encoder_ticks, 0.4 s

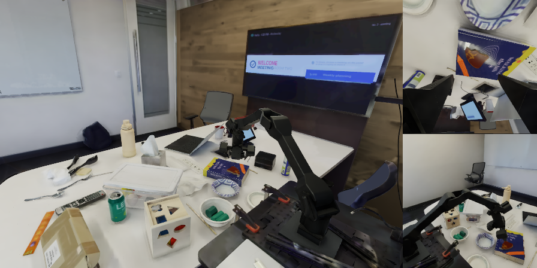R joints -25 145 113 -38 14 -151, 487 -275 157, 21 -36 -91, 84 54 -2, 85. Camera -87 566 659, 67 -65 -35, -68 -73 4
1762,3697,3331,1621,2203,335,85

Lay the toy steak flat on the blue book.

done
